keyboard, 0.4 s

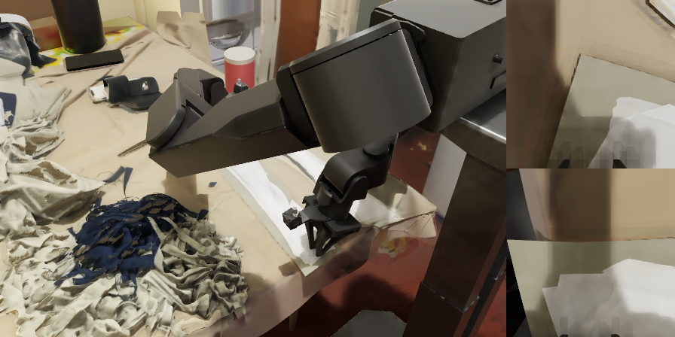R 123 717 634, -23 97 -13, -48 0 88, 18. L -73 709 981, 18 97 19, 73 0 -68, 19. Camera 735, 0 63 77, 100 0 0

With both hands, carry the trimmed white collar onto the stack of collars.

L> d1 f6 e1 x1
